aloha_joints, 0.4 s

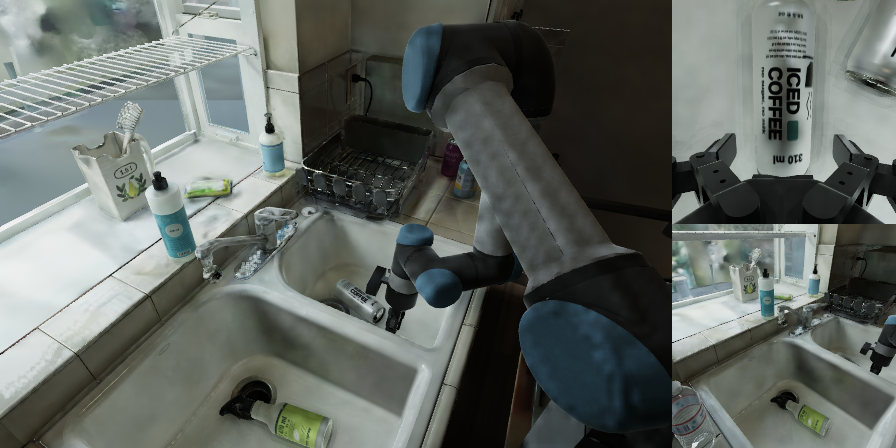R joints -228 -20 119 -181 -81 -56, 394 -184 -137, 1 21 -98, 12 -97 -21, 85. Camera 240 399 672, 37 -69 -62, -88 -48 0
[-3.980, -0.349, 2.080, -3.153, -1.416, -0.969, 1.00]

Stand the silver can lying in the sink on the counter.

[-3.965, -0.263, 2.032, -3.193, -1.413, -0.954, 1.00]
